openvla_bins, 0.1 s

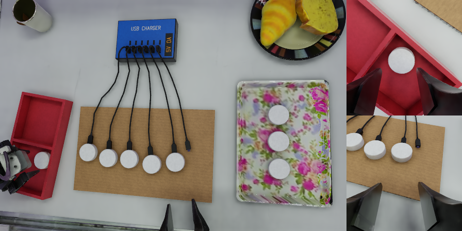R 18 221 637, -18 -93 32, 95 -25 -18, 59. L -389 127 718, 57 -25 78, 50 86 -10, 54. Camera 705, -19 -11 -98

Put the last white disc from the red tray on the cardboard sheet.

128 128 128 128 128 128 170 129 128 132 125 129 129 161
